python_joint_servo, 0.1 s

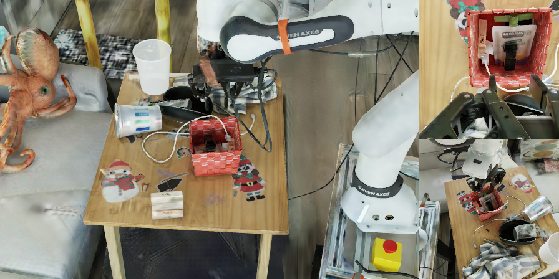R joints -28 -27 33 -129 14 105 69, 430 79 178, 0 0 -100, 94 34 0, 44. Camera 173 1081 1066, 19 -69 -70, -96 -26 0
arm.servo_j([-0.495, -0.473, 0.579, -2.246, 0.241, 1.831, 1.199])
arm.gripper.move(0.044)

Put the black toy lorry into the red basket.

finish()
